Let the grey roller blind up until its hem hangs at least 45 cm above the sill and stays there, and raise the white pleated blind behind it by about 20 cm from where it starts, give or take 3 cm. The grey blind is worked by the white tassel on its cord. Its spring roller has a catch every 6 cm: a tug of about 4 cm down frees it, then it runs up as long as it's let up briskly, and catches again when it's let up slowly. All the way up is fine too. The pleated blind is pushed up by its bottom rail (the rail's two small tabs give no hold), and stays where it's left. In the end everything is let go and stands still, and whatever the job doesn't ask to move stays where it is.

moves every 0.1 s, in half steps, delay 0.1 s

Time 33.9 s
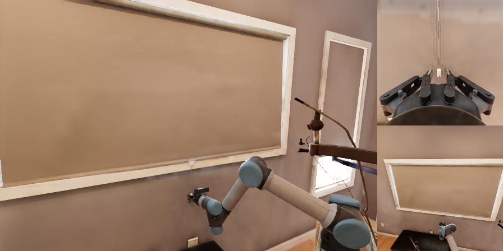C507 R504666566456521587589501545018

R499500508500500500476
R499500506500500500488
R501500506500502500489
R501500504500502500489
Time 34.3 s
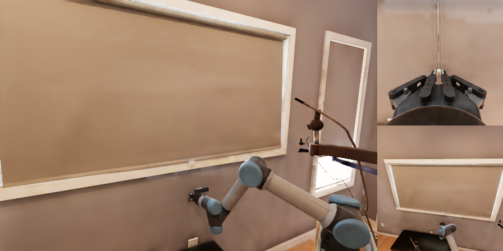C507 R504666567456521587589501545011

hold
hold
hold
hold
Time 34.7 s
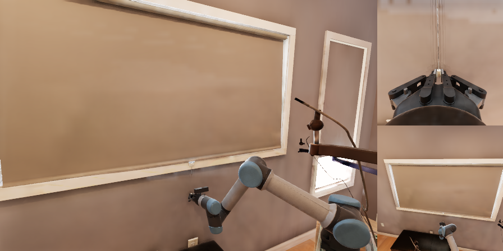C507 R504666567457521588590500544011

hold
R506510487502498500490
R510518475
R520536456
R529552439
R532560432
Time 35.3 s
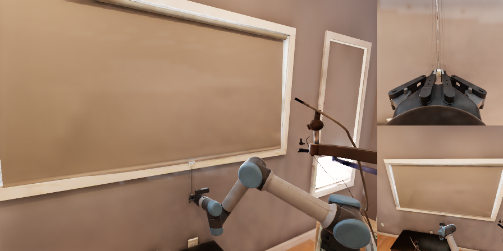C507 R506669563456520588590501544011

R534564428
R531556438
R526546447
R517516464
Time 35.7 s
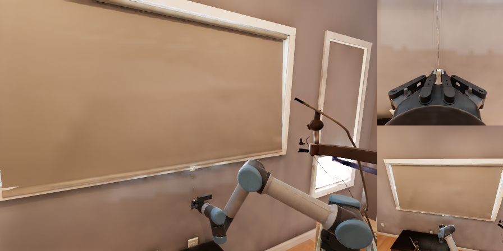C507 R509674557456520588590501545011

R512490475
R506450485
R503414490
R501370496
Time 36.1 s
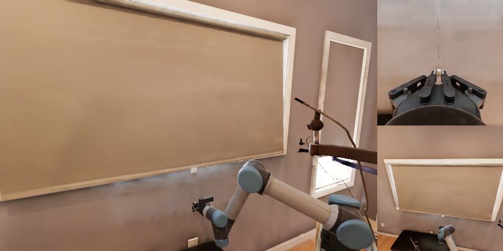C507 R511673554456521588590500545011

R498338500
R497312504
R495296507
R494286511
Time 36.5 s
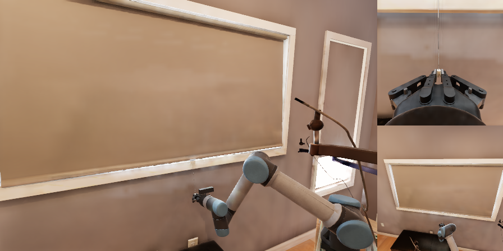C507 R510654554456521588589500545011

R494282515
R494278515
R494278517
R494278517
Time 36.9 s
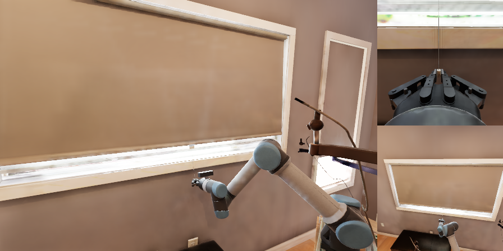C507 R509628556456521588589500545011

R493278519
R491278519
R491276521
R491276523
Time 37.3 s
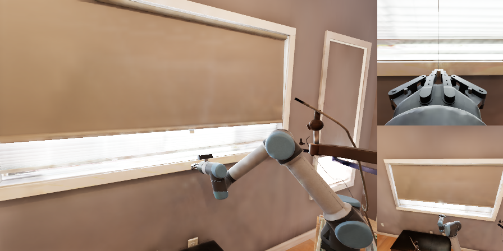C507 R507599559456521587589500545011

R490274525
R490274527
R488274527
R488276529
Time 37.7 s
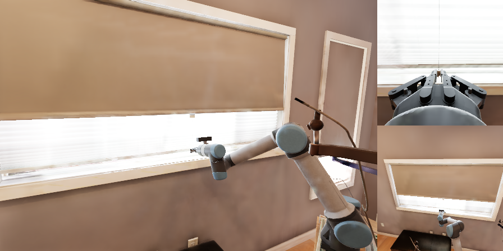C507 R506577562456521587589500545011

R488278527
R490296525
R493312521
R496346516
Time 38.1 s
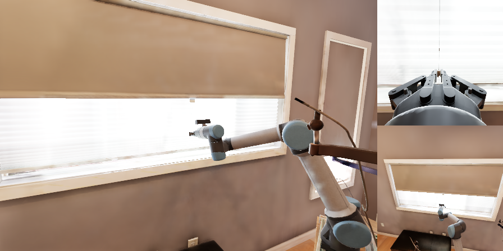C507 R504552566456521587589500545011

R499374510
R501402506
R504422503
R504436501
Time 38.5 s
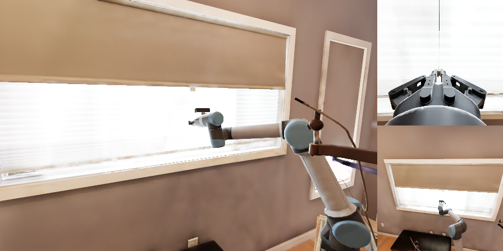C507 R503539567456521587589500545011

R504444499
R504456499
R502468498
R505476497
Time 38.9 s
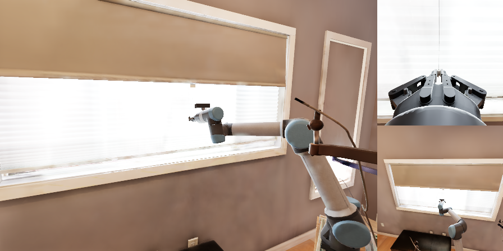C507 R503534567456521587589500545011

R505482497
R505486497
R505488497
R502488498
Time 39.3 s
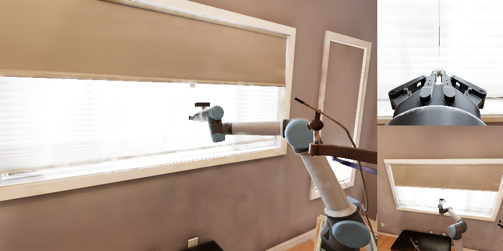C507 R504533567456521587589500545011

R502492498
R500494498
R500498500
hold
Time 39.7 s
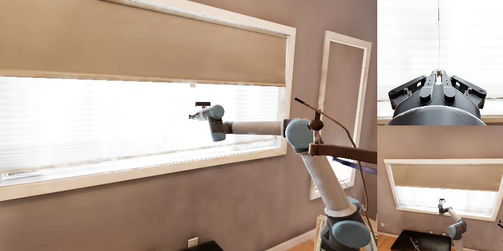C507 R504531567456520587589500545011

hold
hold
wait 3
R500508500500500498529
R500512500500500498529
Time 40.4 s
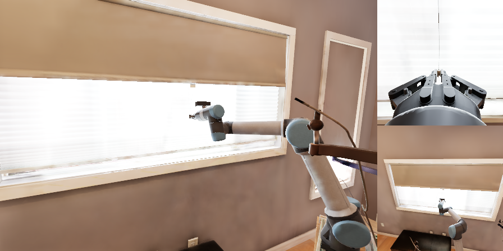C507 R504531567456520587589500545011

R500516500500500498529
R500518500500500498529
R508520485498500498520
R515520468498500498506
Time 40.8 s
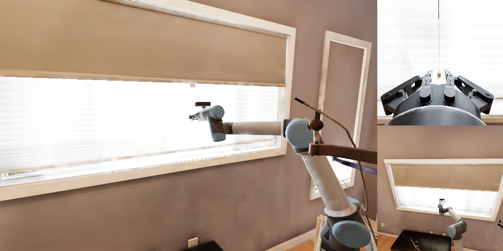C507 R504533567456520587589500545040

R535528440
R550536414
R567570427498500500500
R578602448
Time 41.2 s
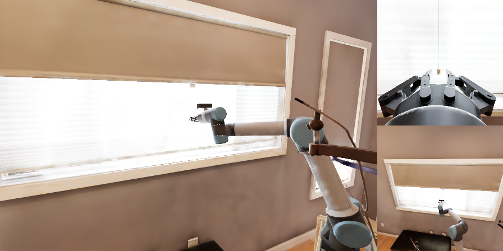C507 R508536560456521587589499545040

R581634483496500499500
R581656511
R580668531494500497500
R581676542
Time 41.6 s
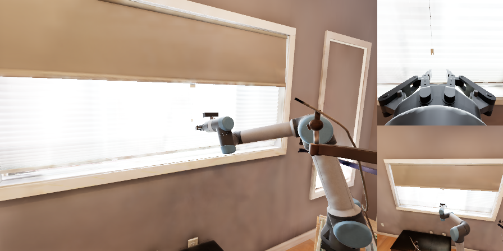C507 R519555559456523587589500545040

R582678548
R582680552496500497500
R578676551
R574672551496500497500
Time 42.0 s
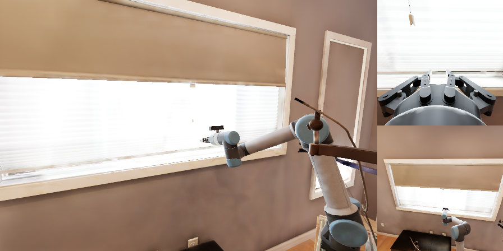C507 R527573565457524587589500545040

R563644541
R550620533
R535582521
R521554511
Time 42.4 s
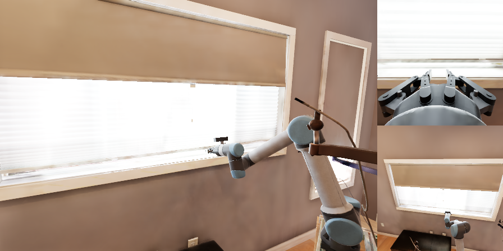C507 R534589570457525587589500545040

R511532506
R506520503
R504514501
R502510500
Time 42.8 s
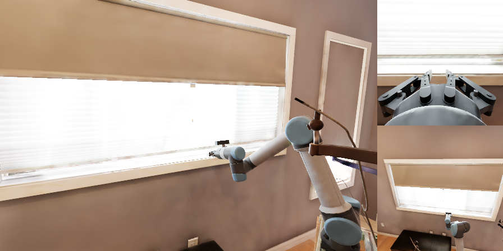C507 R535592571457525586589500545040

R502508498
R500506498
hold
hold
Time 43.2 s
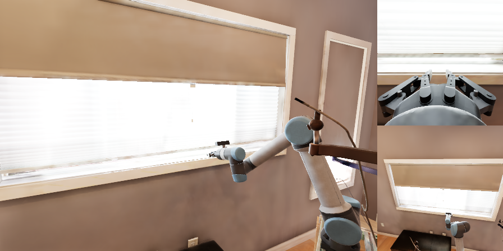C507 R536593570457526586589499545040

hold
hold
hold
hold
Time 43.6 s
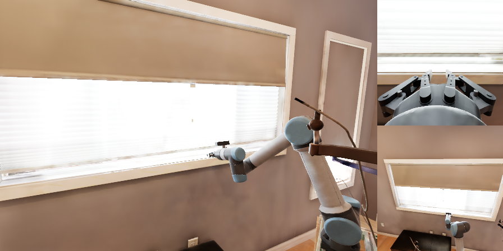C507 R536593570457526586589499545040

hold
hold
hold
hold
hold
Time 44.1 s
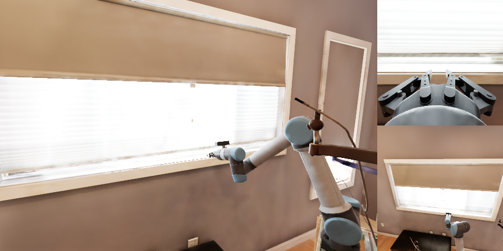C507 R535593570457526586589499545040

hold
R494504515
R488510527
R475522551
R466530572
R458530587
R454528597
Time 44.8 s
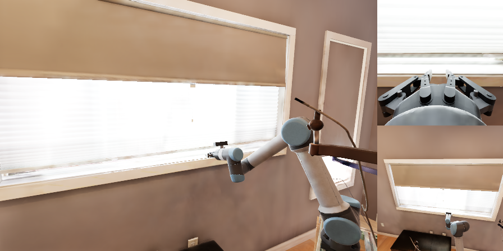C507 R532596576457526586589499545040

R457520593
R460514585
R466510572498500500500
R471506561
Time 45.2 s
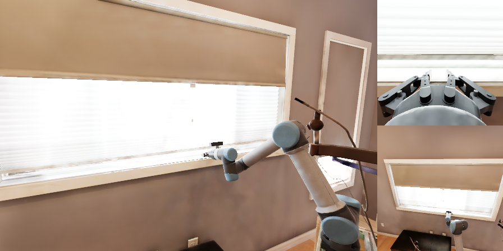C507 R526598588457526586589500545040

R476504553
R479504548
R485500534
R491496523
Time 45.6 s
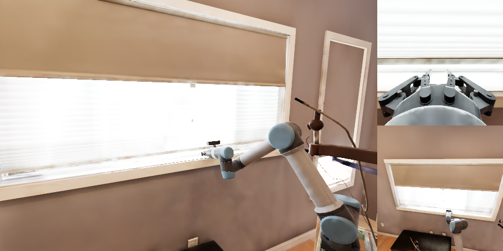C507 R524598593457526586589500545040

R496484514
R499472508
R499456506
R501440504
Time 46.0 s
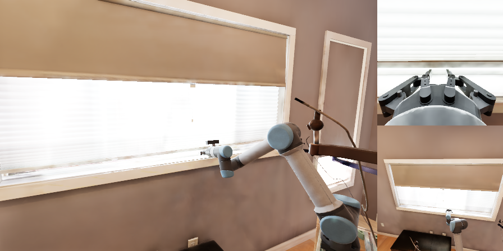C507 R523596594457527586589500545040

R501410504
R502382502
R502354502
R504334503
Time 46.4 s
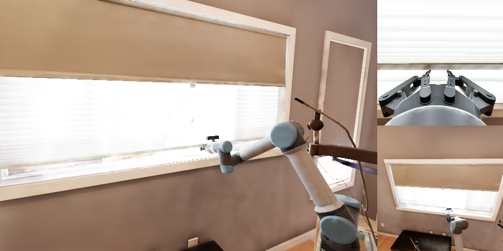C507 R523584595457528586589499545040

R504322501
R504316501
R504318501
R504322501
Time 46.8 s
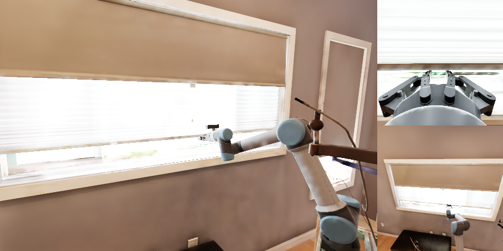C507 R523564595457528586589499545040

R504350501
R506374499
R506412499
R506442499
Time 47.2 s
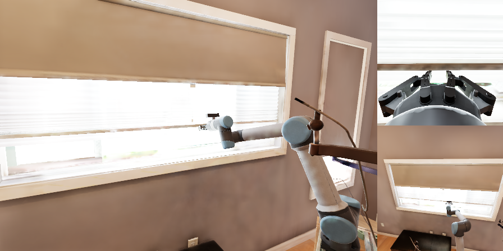C507 R523550595457528586589499545040

R504462501
R504474501
R504482501
R504490501
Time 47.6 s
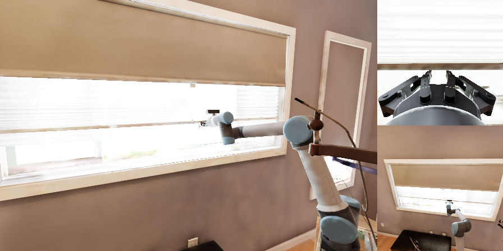C507 R523546595457527586589500545040

R502498500
hold
R500504500
R500506500
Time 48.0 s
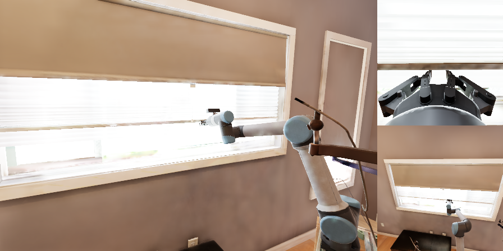C507 R523545595457526586589500545040

R500506500
R500506500
R506516487
R514524474
R528526443
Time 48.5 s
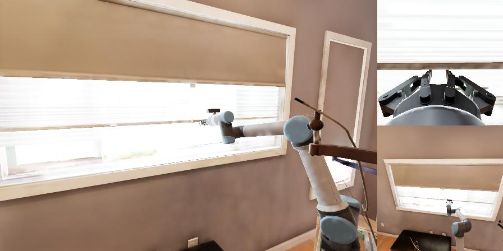C507 R524546594457526586589500545040

R540526415
R552522390498500500540
R558516373498500500540
R563512367498500500540
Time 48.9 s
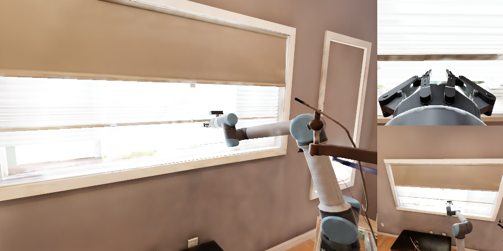C507 R530548582457526586590500544046

R563510363500500500540
R555508382500500500533
R546508399500500500519
R530508431500498500506
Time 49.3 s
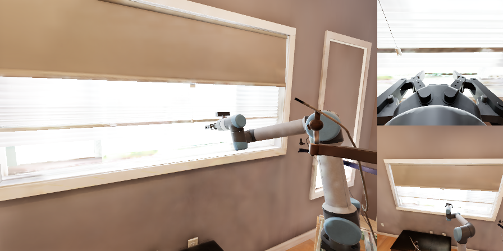C507 R537549568457526587590500544082

R518506456498498500505
R508506475
R502506486
R499506492
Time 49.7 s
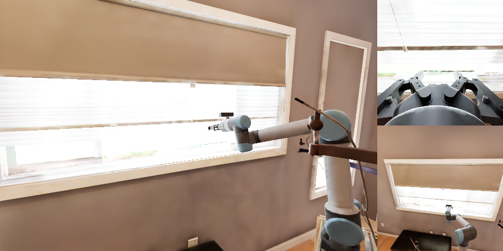C507 R539549564457526586590500545085

R497506495
R497506495
R496504497
hold
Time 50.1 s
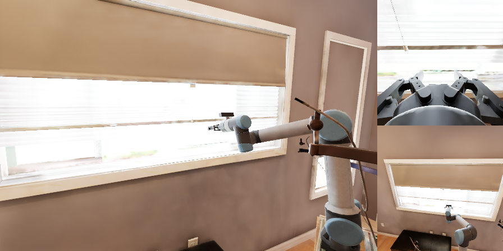C507 R539549563457527586589500545085

hold
hold
hold
hold
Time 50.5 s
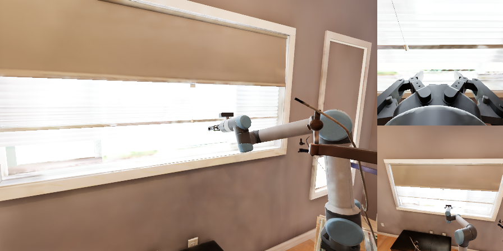C507 R539550563457527586589500545085

hold
hold
hold
hold
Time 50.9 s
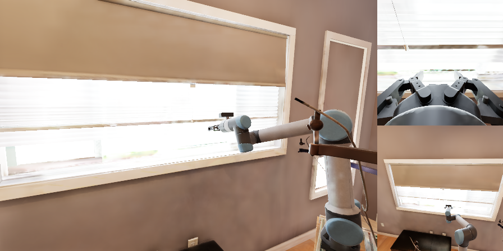C507 R539550563457527586589500545085

hold
hold
hold
hold
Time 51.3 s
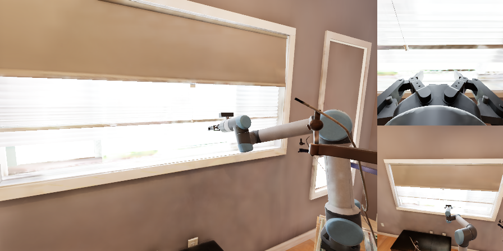C507 R539550563456527586589500545085

done
